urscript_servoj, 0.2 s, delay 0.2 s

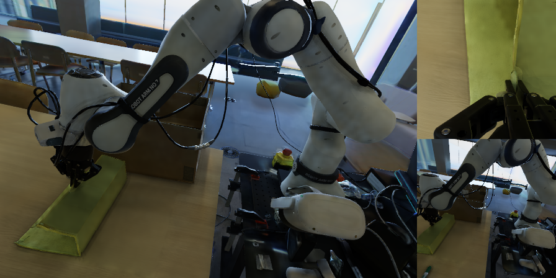R joints 12 47 3 -92 -4 152 -79, 723 179 125, 21 4 -98, -97 -8 -22, 9. Camera 336 584 603, 4 -86 -50, -98 -14 16
servoj([0.2021, 0.8132, 0.0516, -1.6083, -0.0666, 2.6522, -1.3753])
rq_move(229)

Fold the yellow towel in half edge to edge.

servoj([0.1813, 1.0679, 0.0713, -1.2740, -0.0667, 2.6299, -1.4209])
rq_move(255)
